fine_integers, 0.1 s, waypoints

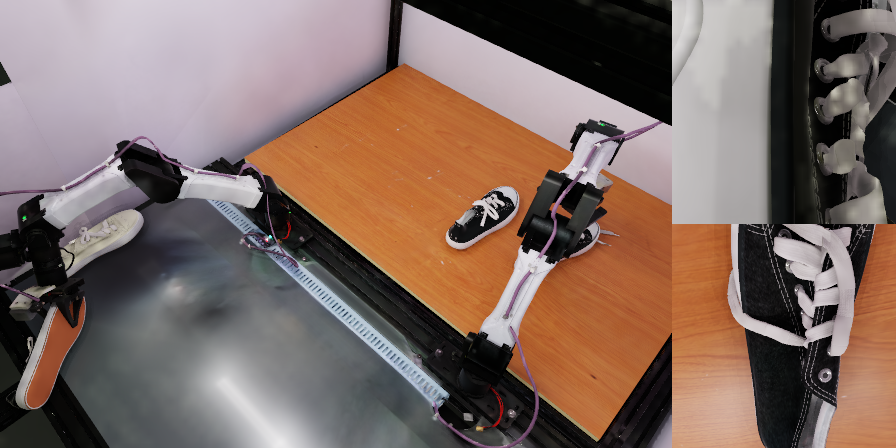R 413 -230 129, 9 -2 -100, -18 -98 1, 88. L -527 393 33, -32 -48 -82, -62 76 -20, 38. Camera -504 -418 1026, 45 46 -76, 71 -70 0
41251,-22967,12884,31108,-2789,1455,8772,-52733,39257,3263,8030,-24863,5154,3805

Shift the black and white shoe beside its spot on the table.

40085,-22653,12451,31242,-2499,376,8836,-52939,38617,3226,8282,-24710,5164,0
